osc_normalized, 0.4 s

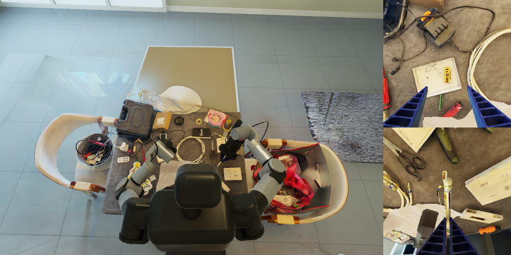R 359 -198 107, -20 29 -94, -64 -76 -11, 7. L 437 157 100, 42 4 -91, 9 -100 0, 67. Camera -90 -9 1401, 47 0 -88, -2 -100 -1

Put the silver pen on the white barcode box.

[-0.151, -0.238, -0.031, 0.005, -0.006, 0.377, 1.00, 0.000, 0.000, 0.000, 0.000, 0.000, 0.000, -0.29]
